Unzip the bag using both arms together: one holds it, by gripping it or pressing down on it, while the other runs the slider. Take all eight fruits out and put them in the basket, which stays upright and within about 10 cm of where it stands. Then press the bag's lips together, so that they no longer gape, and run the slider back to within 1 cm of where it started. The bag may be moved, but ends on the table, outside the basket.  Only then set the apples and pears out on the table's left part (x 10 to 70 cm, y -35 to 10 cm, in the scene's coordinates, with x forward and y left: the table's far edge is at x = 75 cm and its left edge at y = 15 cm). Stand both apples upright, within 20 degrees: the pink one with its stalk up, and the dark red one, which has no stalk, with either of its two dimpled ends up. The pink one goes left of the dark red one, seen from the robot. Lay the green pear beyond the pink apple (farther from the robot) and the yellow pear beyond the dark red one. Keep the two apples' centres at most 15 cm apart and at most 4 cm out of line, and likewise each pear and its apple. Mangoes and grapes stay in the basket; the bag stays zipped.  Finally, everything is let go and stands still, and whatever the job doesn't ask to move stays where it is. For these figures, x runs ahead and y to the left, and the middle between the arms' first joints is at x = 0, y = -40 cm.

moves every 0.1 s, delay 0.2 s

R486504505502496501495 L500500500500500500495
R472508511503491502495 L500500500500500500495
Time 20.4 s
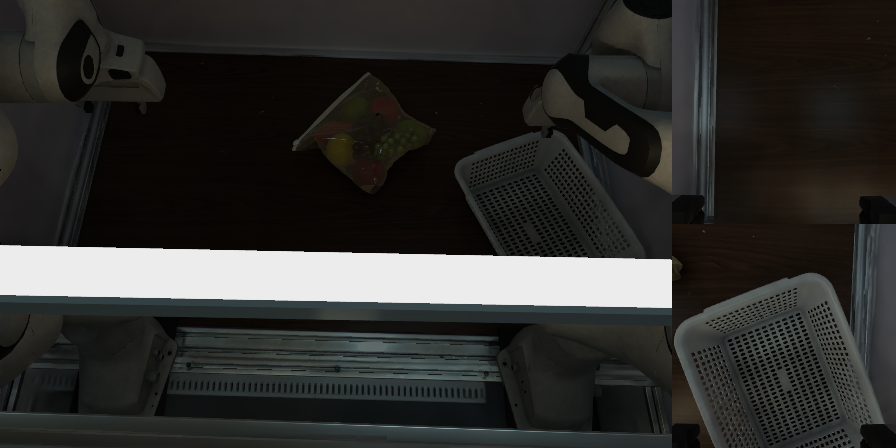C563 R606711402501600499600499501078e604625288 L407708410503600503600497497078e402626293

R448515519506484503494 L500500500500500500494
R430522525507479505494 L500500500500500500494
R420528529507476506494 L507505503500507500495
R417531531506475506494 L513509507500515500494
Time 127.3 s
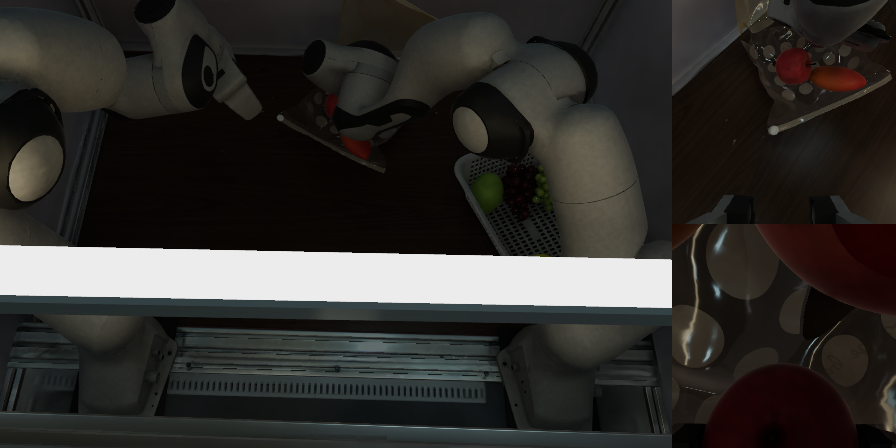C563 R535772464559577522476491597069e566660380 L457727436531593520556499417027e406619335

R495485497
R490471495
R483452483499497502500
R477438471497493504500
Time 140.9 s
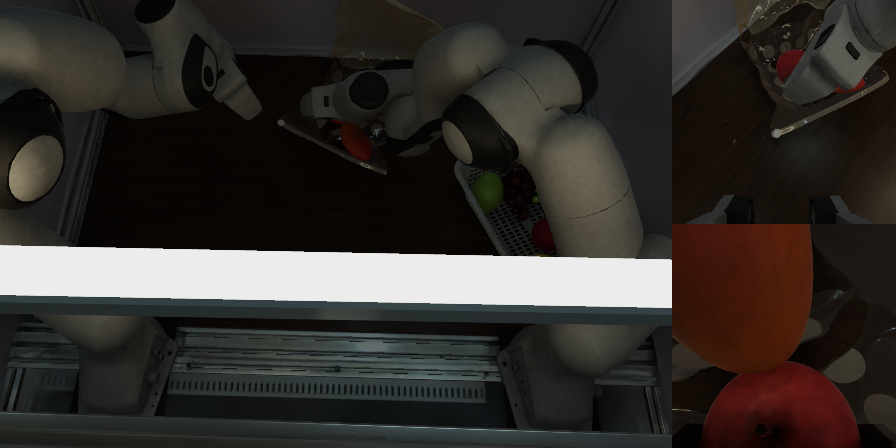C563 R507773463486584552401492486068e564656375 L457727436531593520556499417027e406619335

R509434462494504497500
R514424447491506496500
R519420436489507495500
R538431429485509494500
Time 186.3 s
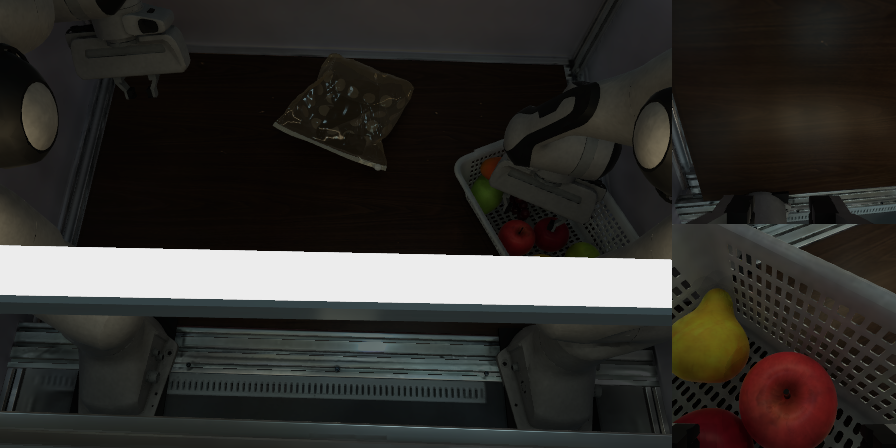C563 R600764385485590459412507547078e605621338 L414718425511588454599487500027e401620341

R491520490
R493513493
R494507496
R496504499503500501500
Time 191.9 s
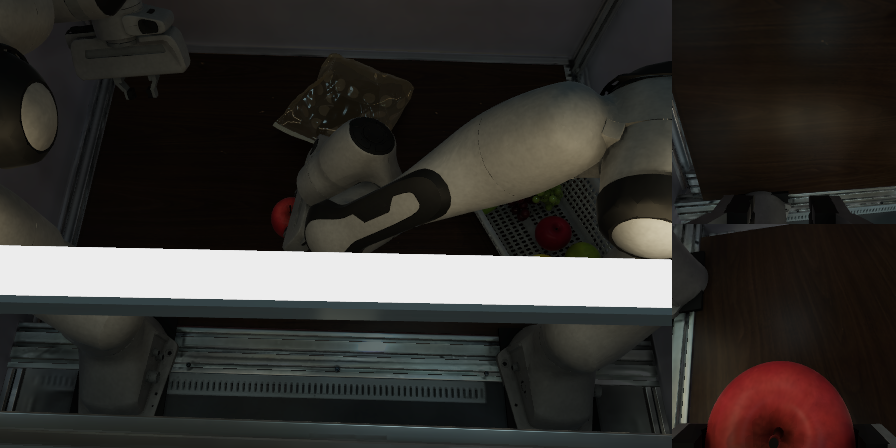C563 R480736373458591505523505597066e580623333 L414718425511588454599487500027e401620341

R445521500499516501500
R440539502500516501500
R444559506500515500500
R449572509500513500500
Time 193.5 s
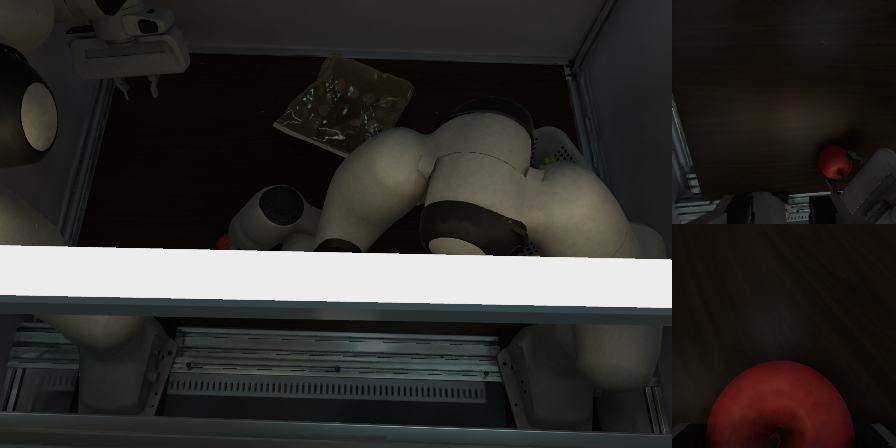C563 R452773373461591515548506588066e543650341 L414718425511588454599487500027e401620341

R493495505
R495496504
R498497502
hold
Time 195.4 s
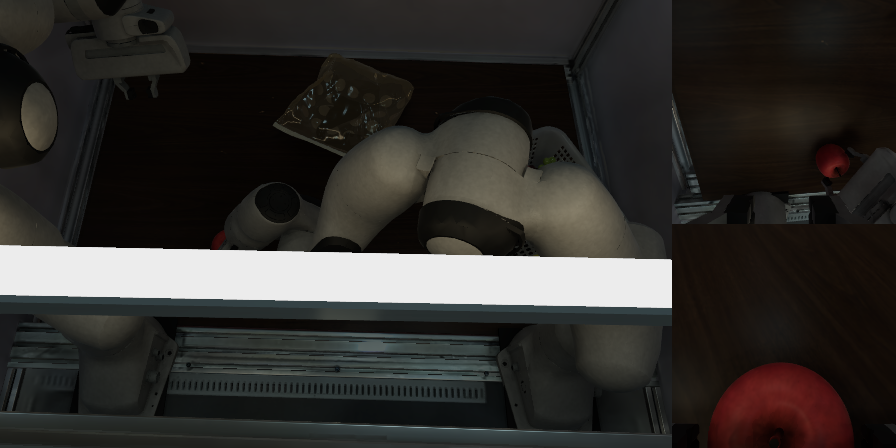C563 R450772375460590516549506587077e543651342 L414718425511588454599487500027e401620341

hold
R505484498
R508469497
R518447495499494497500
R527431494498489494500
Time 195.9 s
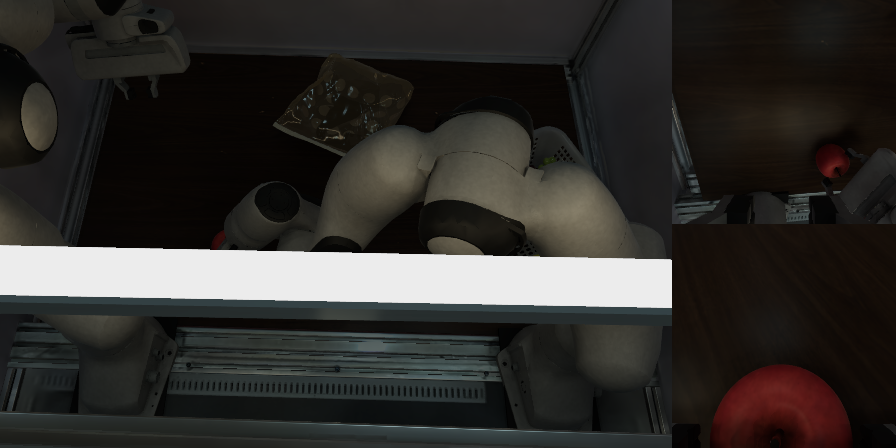C563 R450769375460590516549506587077e546648342 L414718425511588454599487500027e401620341

R543423496497482491500
R556422499498478489500
R572442504499471486500
R583462505500465483500
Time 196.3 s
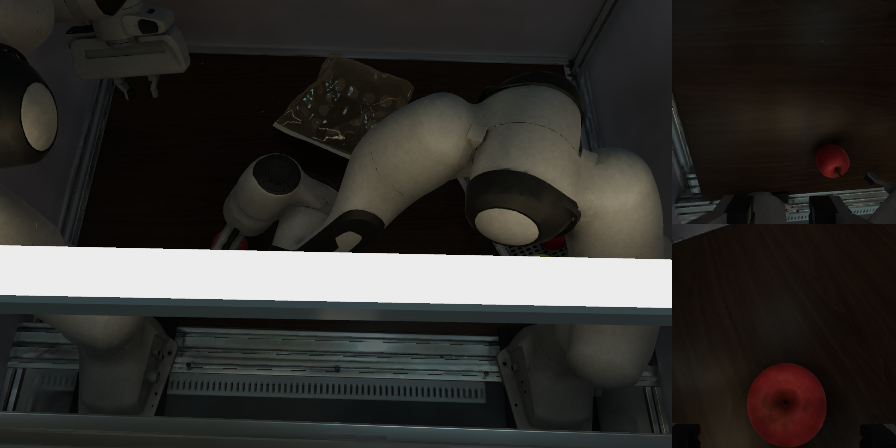C563 R457749374466594508537506593077e560636342 L414718425511588454599487500027e401620341

R591483506500461482500
R595496507500459482500
R595501508501459486500
R594501508503459489500
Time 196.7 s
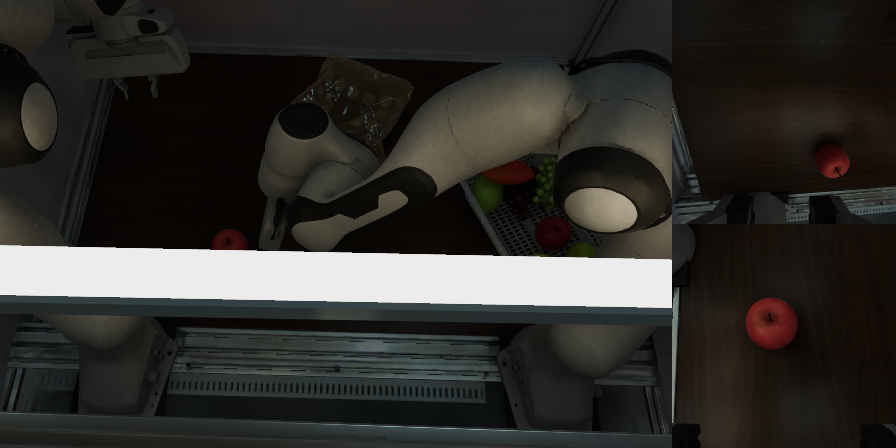C563 R481739377484599499501501600077e578625338 L414718425511588454599487500027e401620341

R593500508504459492500
R593498508504459493500
R593497508502459496500
R593496509501460499500
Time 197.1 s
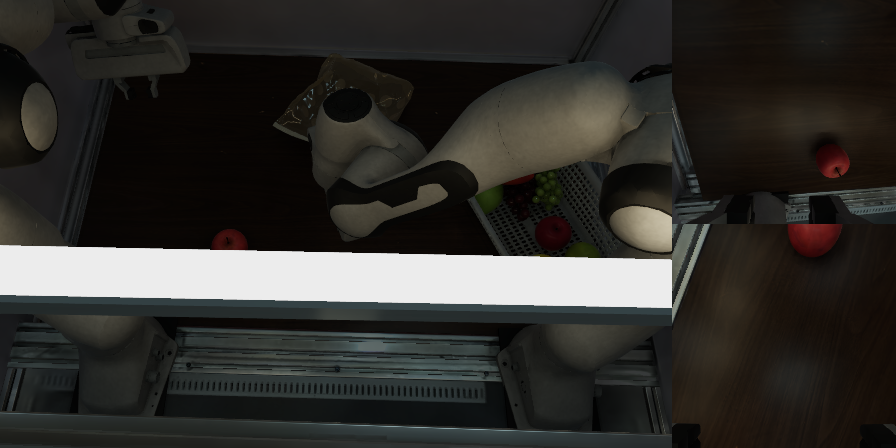C563 R509740381498600498460501592077e589621329 L414718425511588454599487500027e401620341

R593496510499460502500
R592496511498460503500
R591496511494460504500
R589496511491460504500
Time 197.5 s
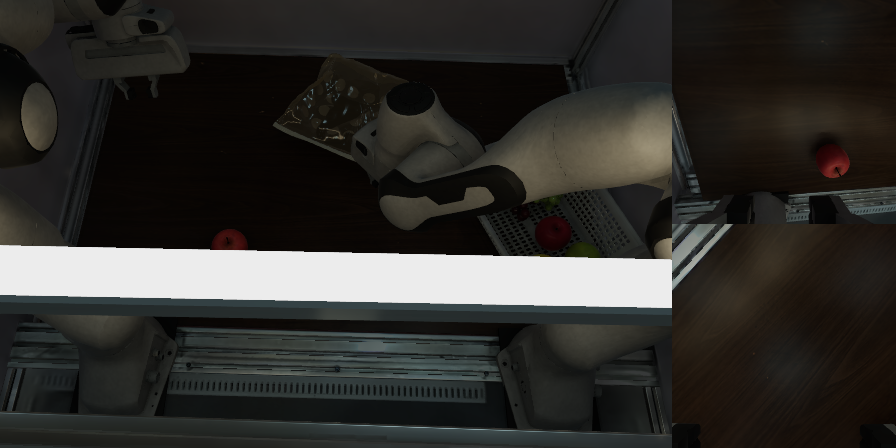C563 R537740386502600498426503567077e599619319 L414718425511588454599487500027e401620341

R587497512488459504500
R586498514487459504500
R586499513485460500500
R586500512483460497500
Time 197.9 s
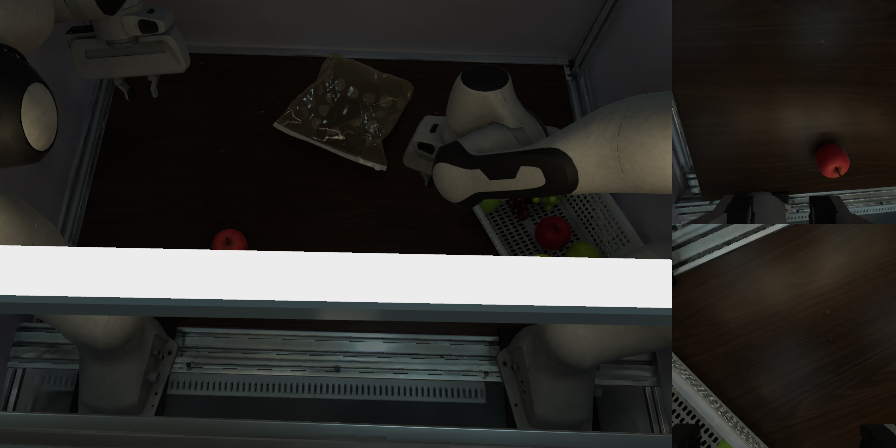C563 R565739390503599487406507532077e609619312 L414718425511588454599487500027e401620341

R585502510482460494500
R583503511481460493500
R570521509484467493500
R558538506486474494500
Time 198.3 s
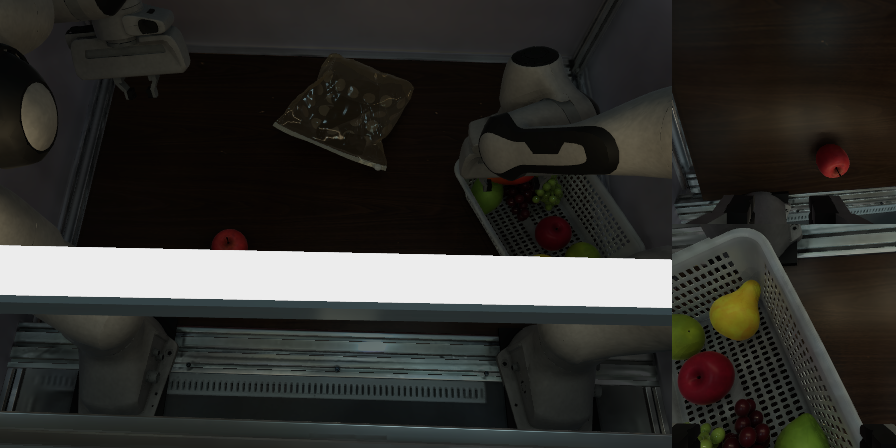C563 R593739391517595474402515491077e612619313 L414718425511588454599487500027e401620341

R539545503489482495500
R525546502492487497500
R512535502495491499500
R504524503497494500500
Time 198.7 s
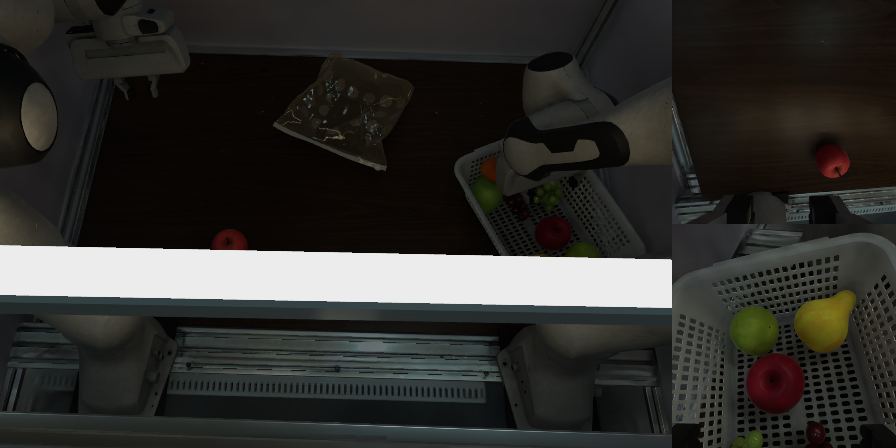C563 R608747391530590469407520469077e610619320 L414718425511588454599487500027e401620341

R501514504498496502500
R499508505499498502500
R499506506500498502500
R499506506
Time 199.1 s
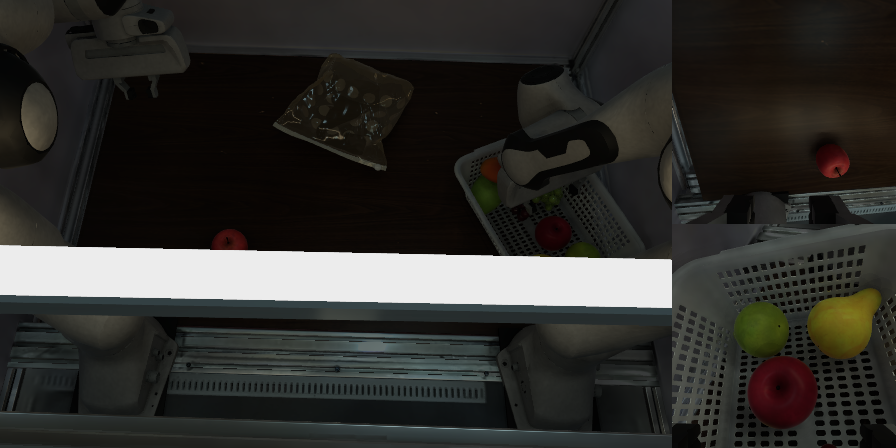C563 R610751390532589467408520465077e608619327 L414718425511588454599487500027e401620341

R499506505
R500505503
R500503502
hold
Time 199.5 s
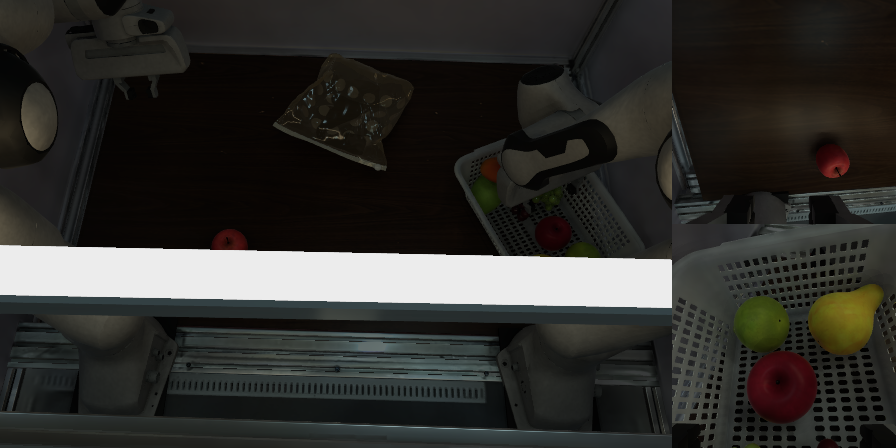C563 R609752391531589468409519464077e608619328 L414718425511588454599487500027e401620341

hold
hold
hold
hold
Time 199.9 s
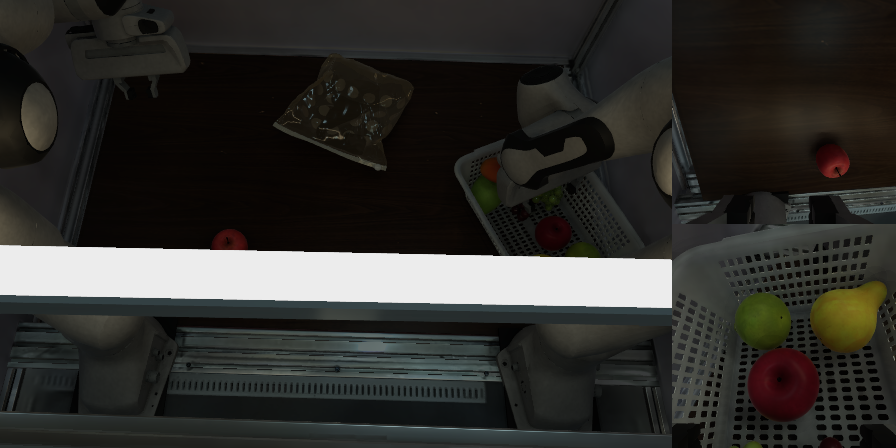C563 R610753392531589468409519464077e607619330 L414718425511588454599487500027e401620341

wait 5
R503512494501507497500
R508525488502514494500
R511533485502515493500
R513538483501512494500
R514538485500507495500
R515536486500503496500
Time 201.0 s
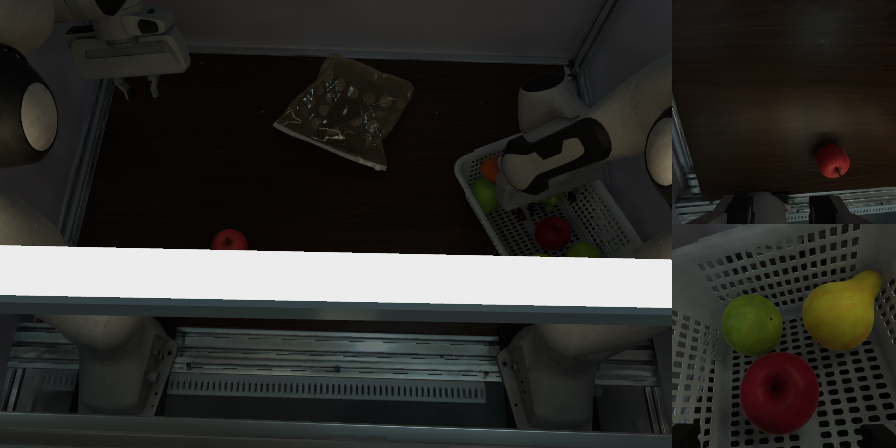C563 R611759389530589465406522476077e606620334 L414718425511588454599487500027e401620341

R515533488500501496500
R514531488500500497500
R510522492500500497500
R507515494
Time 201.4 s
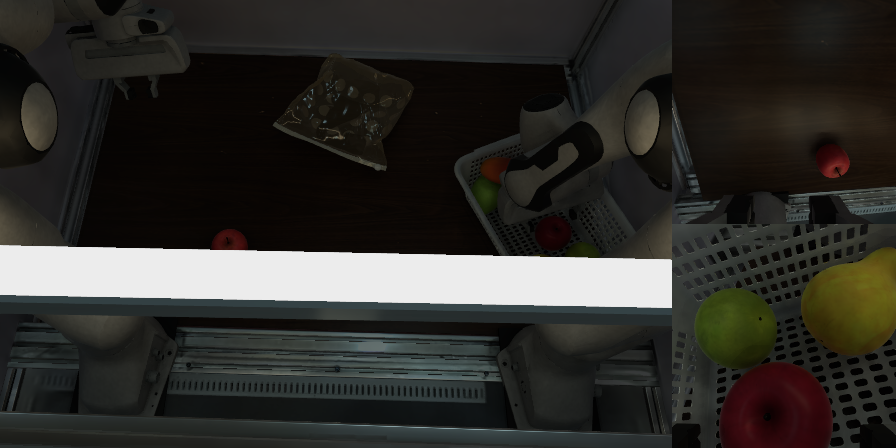C563 R614768385530588464405523478077e604622343 L414718425511588454599487500027e401620341

R505508497
R503504499
R503503500
R503503500
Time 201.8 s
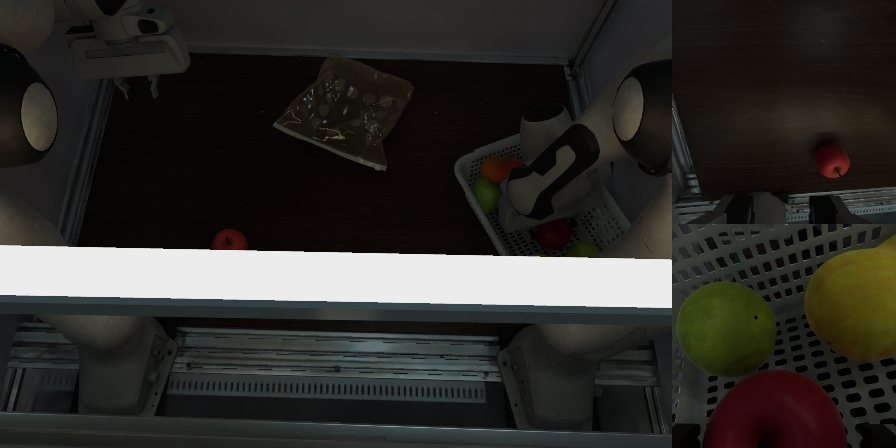C563 R615771384530588463405523479077e603623347 L414718425511588454599487500027e401620341

R503503500
R502502499
R501502499
hold
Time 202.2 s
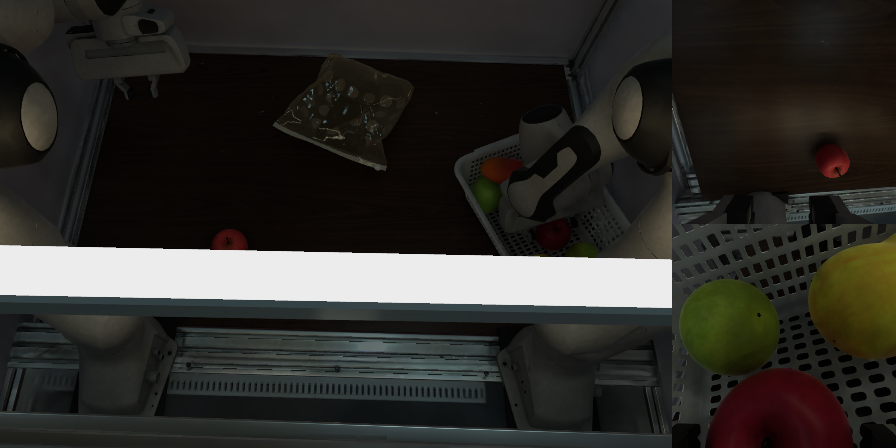C563 R616772384532588464406525478077e603623348 L414718425511588454599487500027e401620341

hold
hold
hold
hold
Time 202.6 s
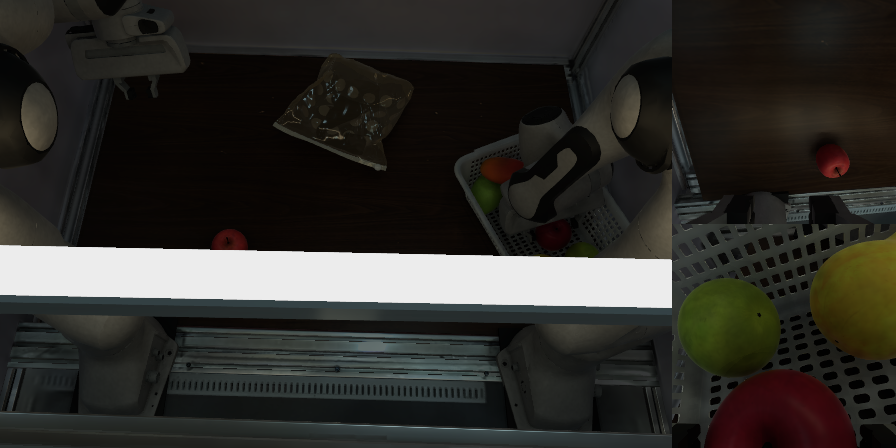C563 R616772384532588464406526478077e603623348 L414718425511588454599487500027e401620341

R500499500501500500495
R500499500501500500495
R500499500500500500494
R500499499500500500494
R500499499500500500494
R500499499500500500494
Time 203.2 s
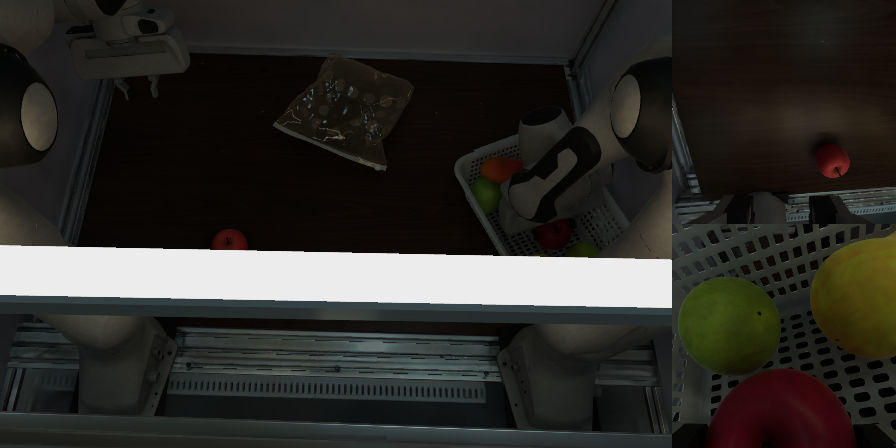C563 R616772384532588464406526478069e603623348 L414718425511588454599487500027e401620341

R500499499500500500495
R500499499500500500495
R500499500500500500507
hold
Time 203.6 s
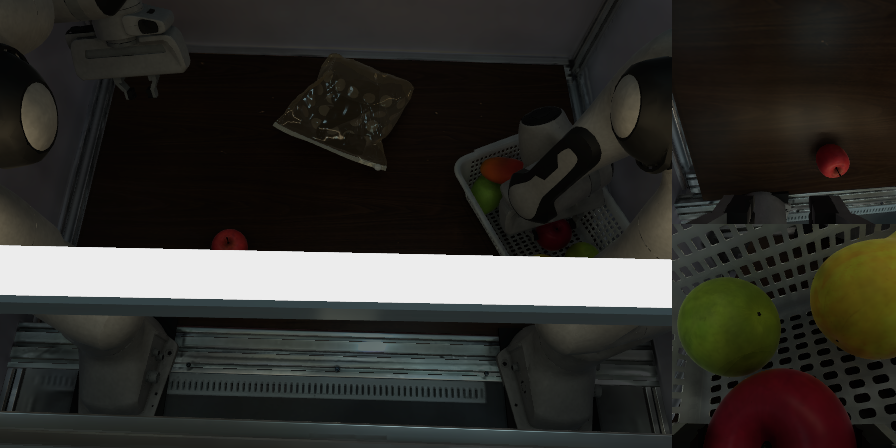C563 R616772384532588464406526478069e603623348 L414718425511588454599487500027e401620341

R497484503
R494469506
R486447509500503500500
R478429512500505501500
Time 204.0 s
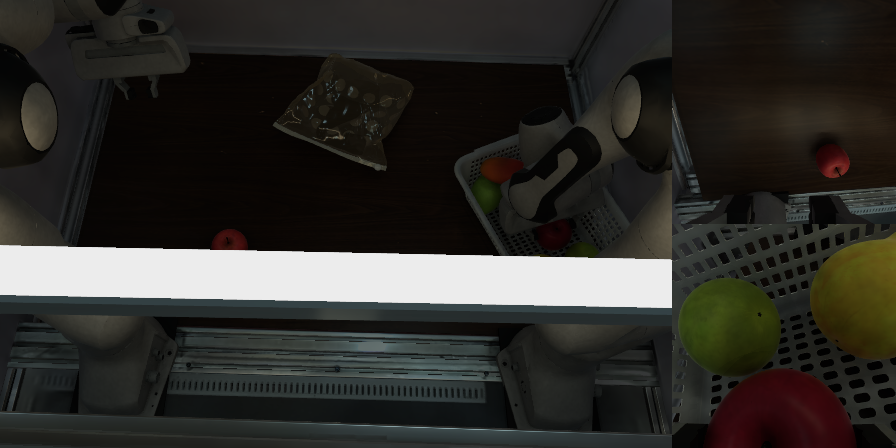C563 R616771384533587464406527478069e604622344 L414718425511588454599487500027e401620341

R467418513500508502500
R458413512500508503500
R441425506500512504500
R427438501499515504500
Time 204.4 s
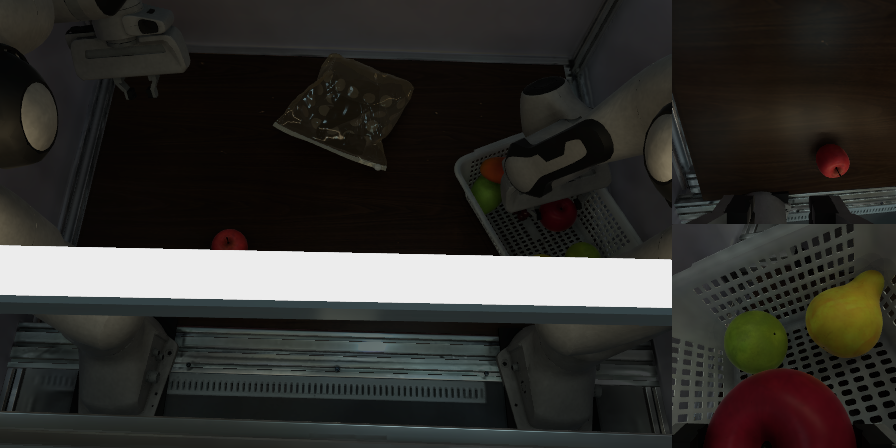C563 R611751389532587462405529486069e607619329 L414718425511588454599487500027e401620341

R415462495499518503500
R408480492497519502500
R405492490496520501500
R405497490495520501500
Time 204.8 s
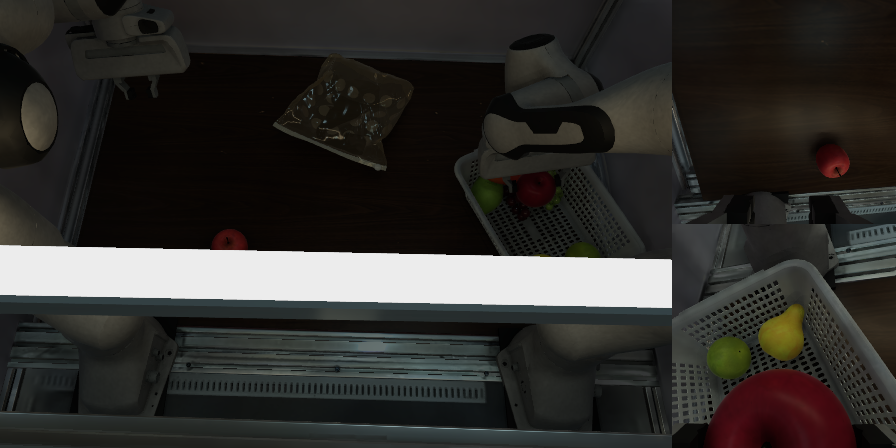C563 R590736390523589461403526503069e608619319 L414718425511588454599487500027e401620341

R404500492495520500500
R403501493495520500500
R402501494495521500500
R401502495495521501500
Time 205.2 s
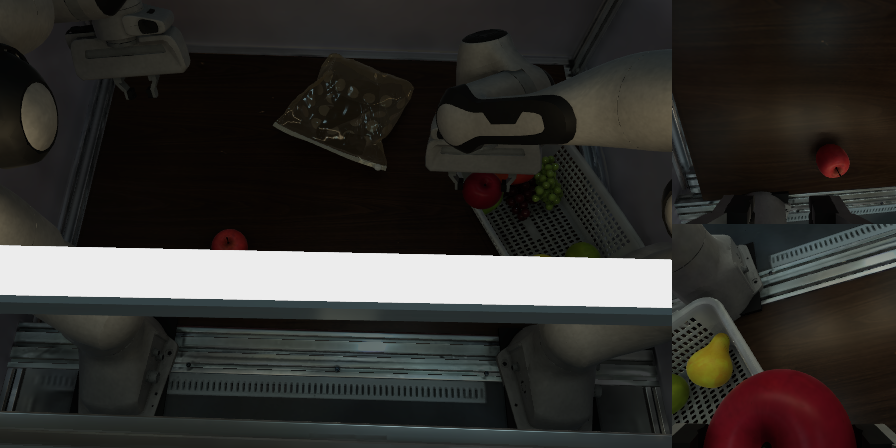C563 R564735387514589457406525523069e603619323 L414718425511588454599487500027e401620341

R400503495496521501500
R400503495496520501500
R399503495496520501500
R398503494496520502500
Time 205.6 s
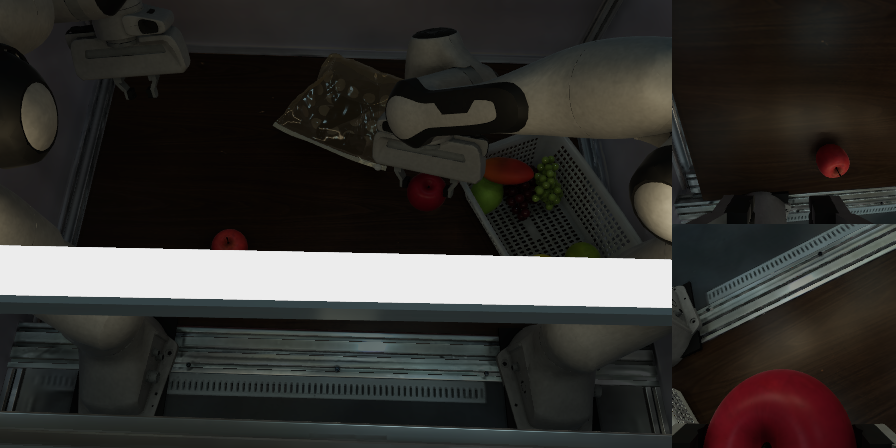C563 R538734386504589455413525543069e595620331 L414718425511588454599487500027e401620341

R397504494496520502500
R397504493496520502500
R399512491496521502500
R401519489496522502500
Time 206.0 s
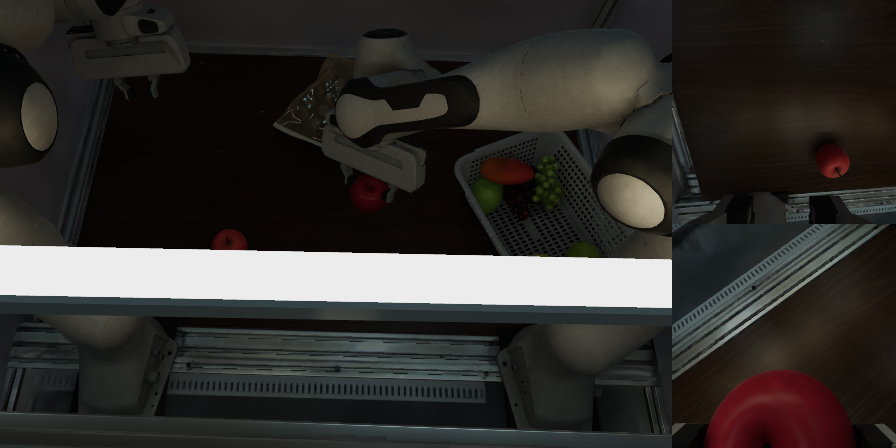C563 R511734385494589456424525560069e586623338 L414718425511588454599487500027e401620341

R414540484496519501500
R427558481495515501500
R444571479495511501500
R455577479496509501500
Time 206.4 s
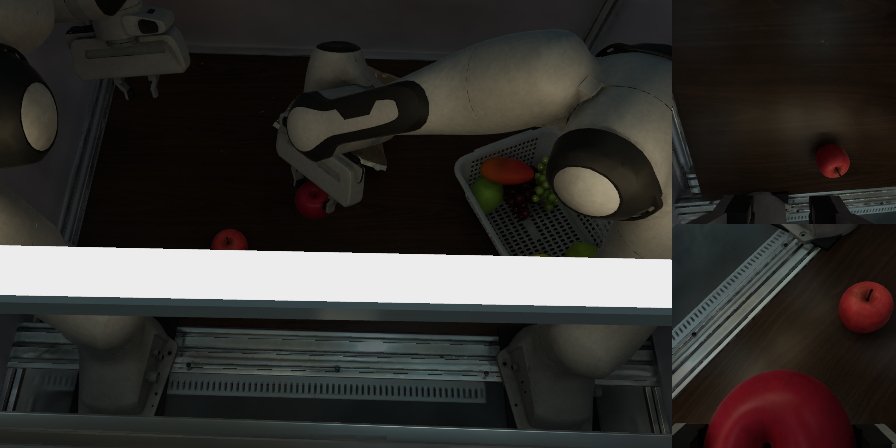C563 R488742382485590458437524574069e575629345 L414718425511588454599487500027e401620341

R465568483496507502500
R471556485497505502500
R476540488497503502500
R478529490497502503500
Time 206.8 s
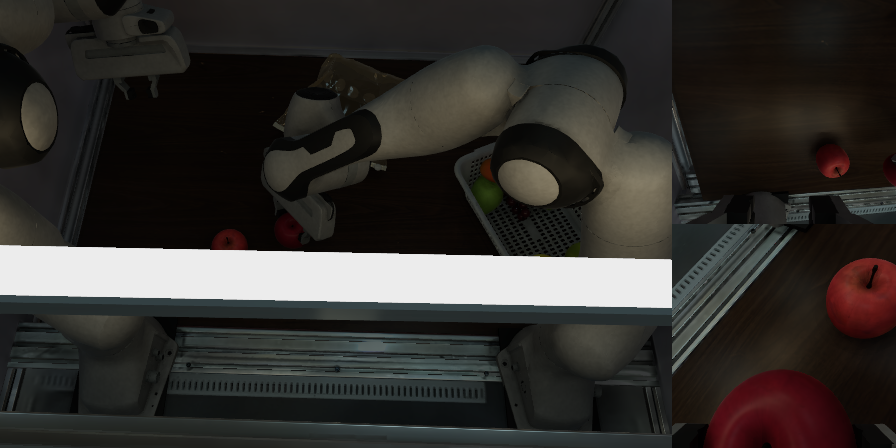C563 R481764378483589458443526578069e564638353 L414718425511588454599487500027e401620341

R480520491497501503500
R482516491498501503500
R484511492498500503500
R485507493498500503500
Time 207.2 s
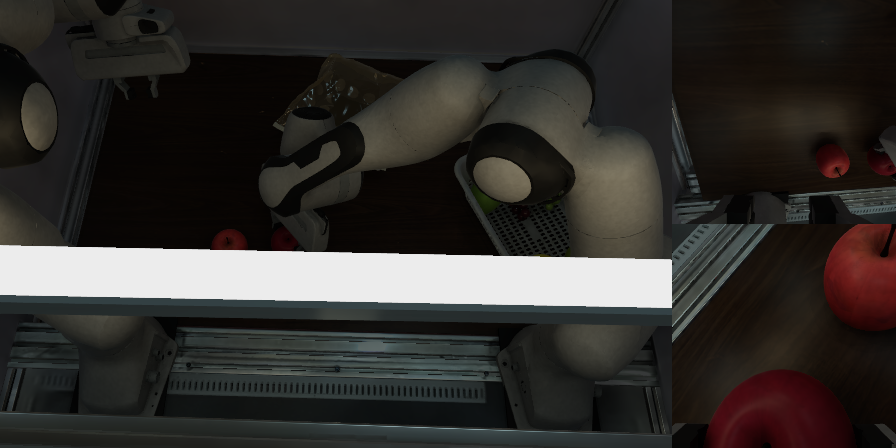C563 R479771377483589458444527579069e559642356 L414718425511588454599487500027e401620341

R485504494498500503500
R486503494498500504500
R486502494498500504500
R488503494499499503500
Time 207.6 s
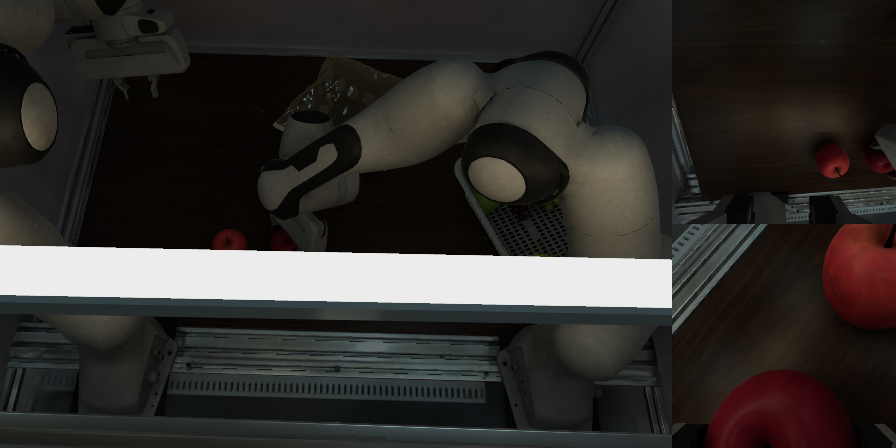C563 R478772376482589457445527579069e558644357 L414718425511588454599487500027e401620341

R492503496
R496502498
hold
R501500502
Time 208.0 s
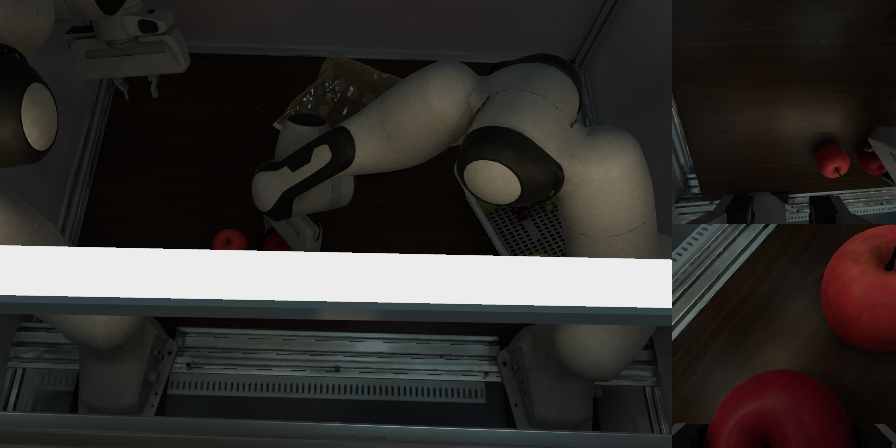C563 R475773374480588456443526578069e557645357 L414718425511588454599487500027e401620341

R502499502
R502499502
R502499502
R502499501
R502499501
hold
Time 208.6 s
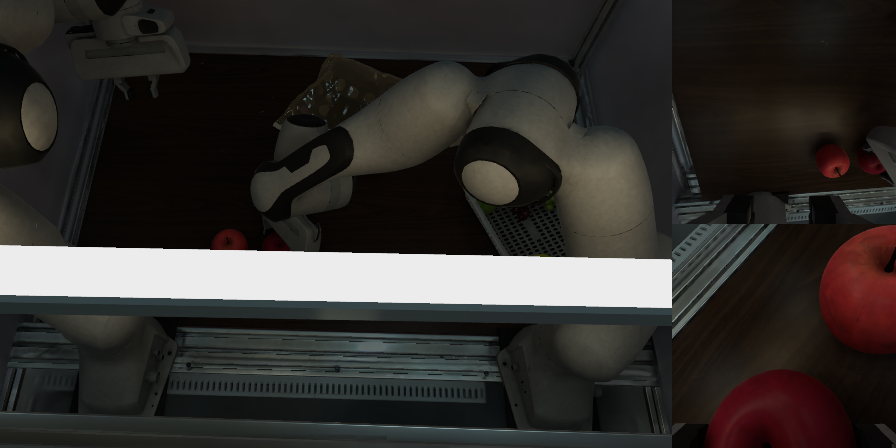C563 R475773375480588457443526578069e557645357 L414718425511588454599487500027e401620341

hold
hold
R501499499500500500514
R501499499500500500510
R501499499500500500508
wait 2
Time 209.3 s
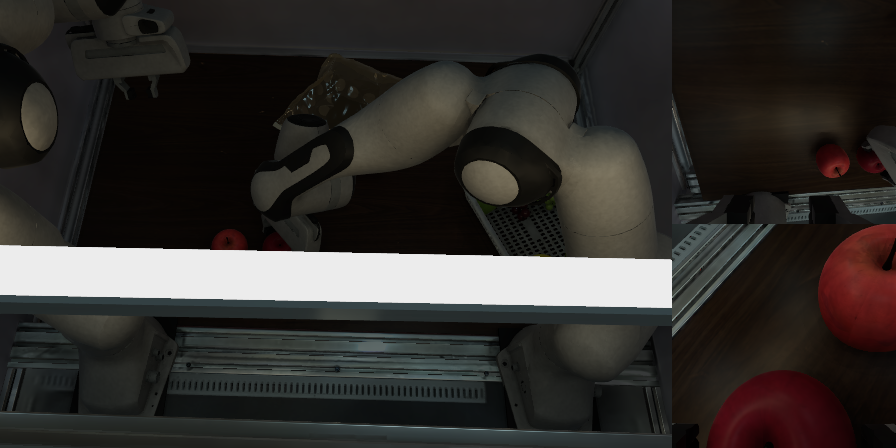C563 R475773375480588457443526578079e557645357 L414718425511588454599487500027e401620341

hold
R503483503
R505467507
R512445512499501499500
R520428515
R534420517499502496500
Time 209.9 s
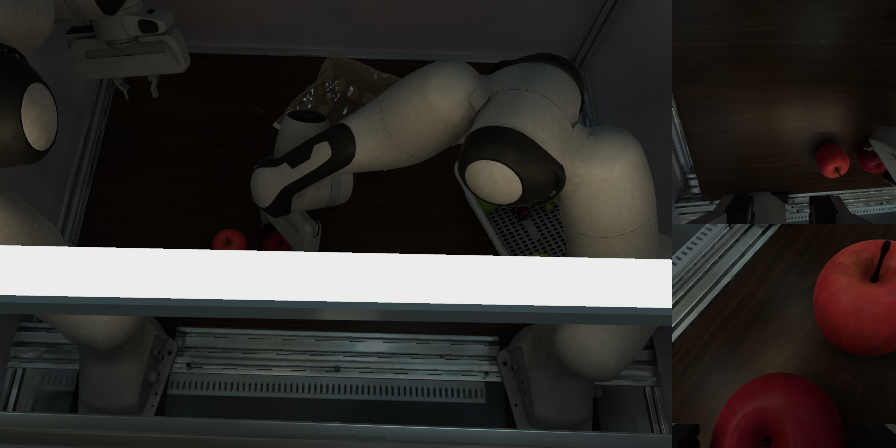C563 R474768377478587457443525578078e560642355 L414718425511588454599487500027e401620341

R546419517500502494500
R567437512500503492500
R583457507500503491500
R596478502500504491500
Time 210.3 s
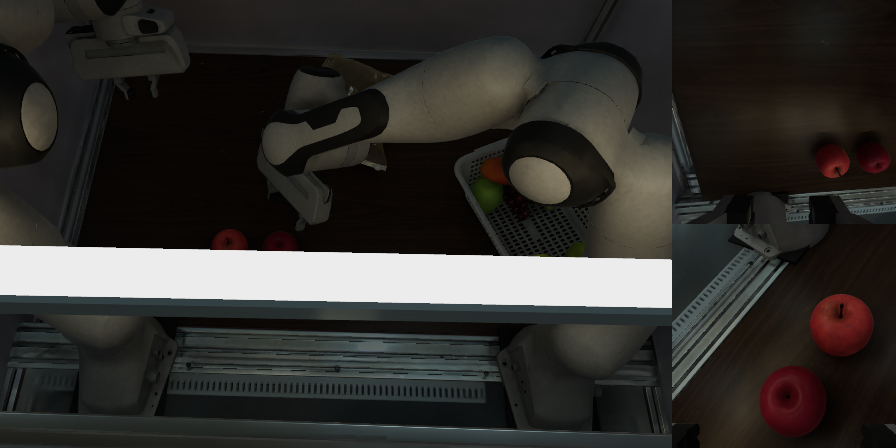C563 R483744383478587455444526579078e572632349 L414718425511588454599487500027e401620341

R602492499499503491500
R603498497499502492500
R602499497499502493500
R601497497500502493500
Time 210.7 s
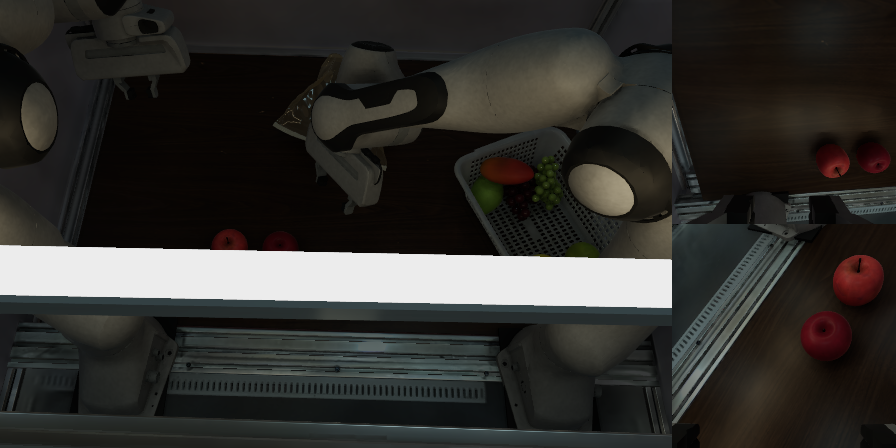C563 R509740385481587455450531581078e585624340 L414718425511588454599487500027e401620341

R600496496500502494500
R599495496499502494500
R598495495499502494500
R597495496499502494500
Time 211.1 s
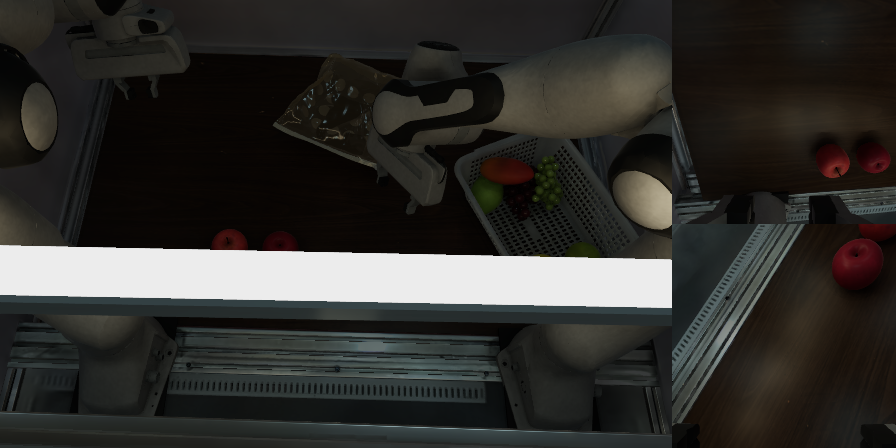C563 R538740386484587454454535582078e596620331 L414718425511588454599487500027e401620341

R596495496499502494500
R595495496499502494500
R594496497498503494500
R594496497498503494500
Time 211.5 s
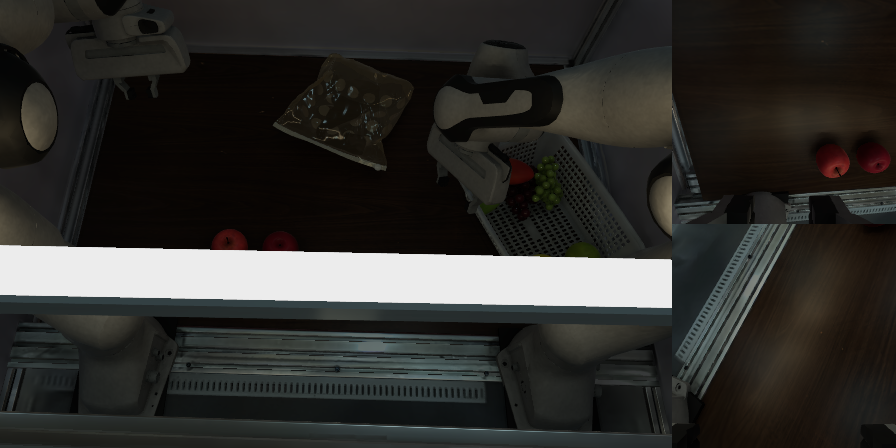C563 R566740386487587453459538583078e604619323 L414718425511588454599487500027e401620341

R593497497498502495500
R593497497498502495500
R592497497497502495500
R591499497497502494500
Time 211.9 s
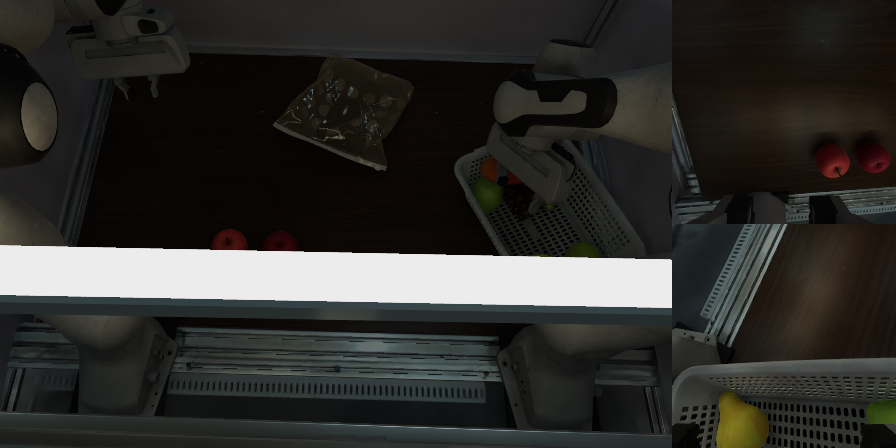C563 R594739386488587452464541584078e609619318 L414718425511588454599487500027e401620341

R591502498496502494500
R576519495496502494500
R562537491496501495500
R541545491496500495500
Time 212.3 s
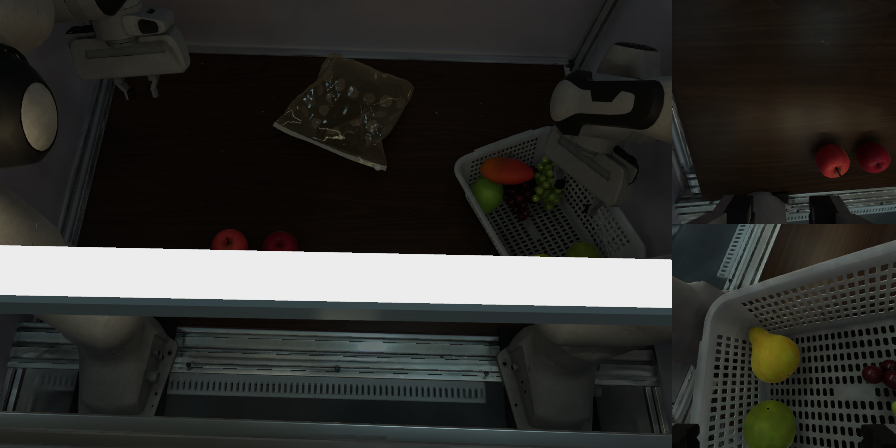C563 R620740384489587452469543585078e612619318 L414718425511588454599487500027e401620341

R527547491495499496500
R516534494496498496500
R511521497497498497500
R508510499498498497500
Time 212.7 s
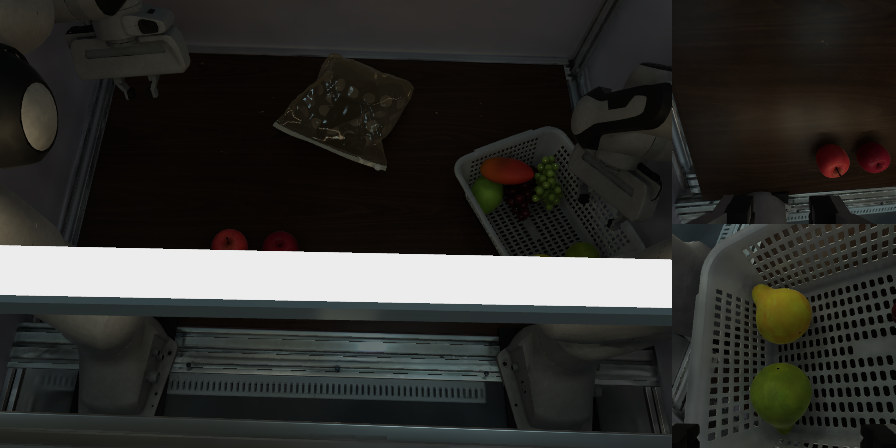C563 R629751381490586451471545585078e612619326 L414718425511588454599487500027e401620341

R507505500499498497500
R507503501499498498500
R507502501499498498500
R506502501
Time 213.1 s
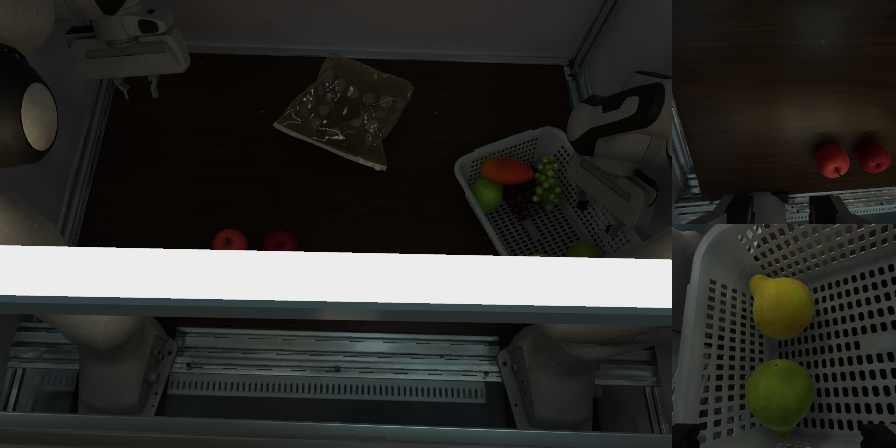C563 R629753381490586450471546584078e612619330 L414718425511588454599487500027e401620341

R505502501
R504502501
R502501501
hold
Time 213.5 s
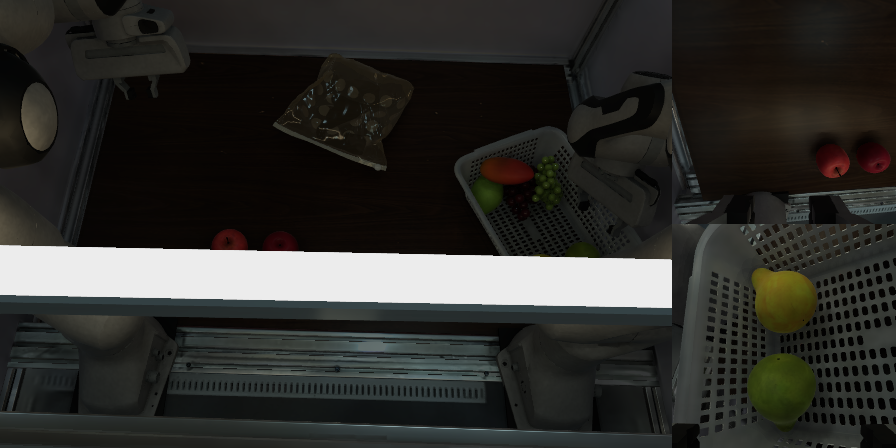C563 R631754381492586449470547583078e612619331 L414718425511588454599487500027e401620341

hold
hold
hold
hold
